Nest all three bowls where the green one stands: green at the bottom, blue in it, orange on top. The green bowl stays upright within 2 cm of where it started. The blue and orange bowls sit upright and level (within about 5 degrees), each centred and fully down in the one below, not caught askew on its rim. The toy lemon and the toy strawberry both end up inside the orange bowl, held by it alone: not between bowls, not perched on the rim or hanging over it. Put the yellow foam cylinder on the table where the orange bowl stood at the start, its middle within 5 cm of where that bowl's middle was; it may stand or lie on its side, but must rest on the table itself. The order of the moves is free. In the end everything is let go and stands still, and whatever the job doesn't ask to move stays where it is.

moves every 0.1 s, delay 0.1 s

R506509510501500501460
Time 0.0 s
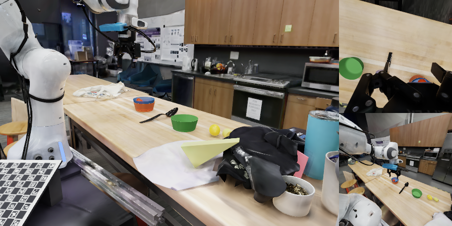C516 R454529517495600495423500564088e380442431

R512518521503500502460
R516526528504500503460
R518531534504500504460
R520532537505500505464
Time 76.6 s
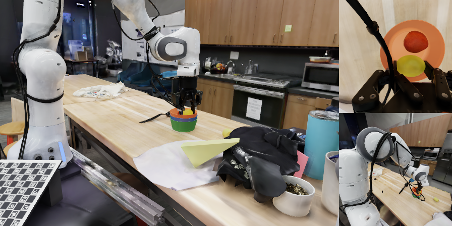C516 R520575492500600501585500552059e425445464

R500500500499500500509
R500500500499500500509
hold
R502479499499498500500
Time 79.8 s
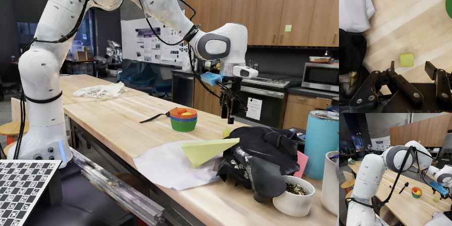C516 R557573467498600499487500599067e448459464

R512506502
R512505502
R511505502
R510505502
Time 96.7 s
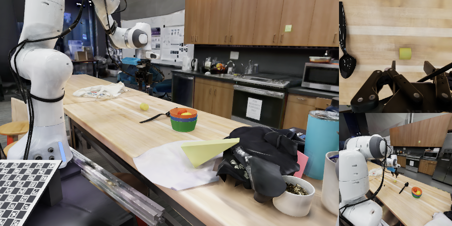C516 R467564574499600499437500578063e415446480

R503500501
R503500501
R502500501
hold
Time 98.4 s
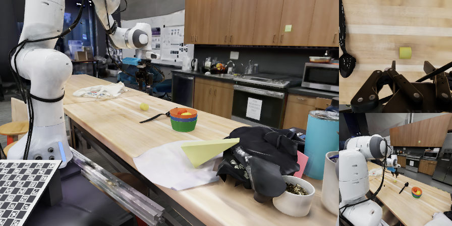C516 R467564574499600500437500578063e415447480

hold
hold
hold
hold
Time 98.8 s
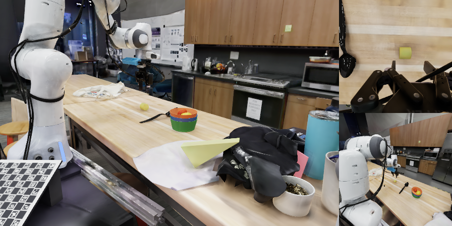C516 R467564574499600500437500578063e415447480

done
